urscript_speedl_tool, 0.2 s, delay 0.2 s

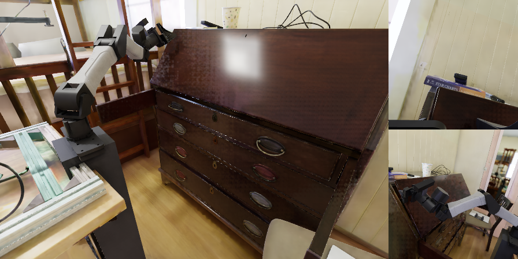R -128 66 1160, 65 -41 64, 59 -26 -76, 74. Camera 303, -1 49 87, 100 2 0

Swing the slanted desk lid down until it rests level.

speedl(in_tool([-0.005, -0.037, -0.010, 0.05, 0.01, -0.01]), a=5)
rq_move(0)
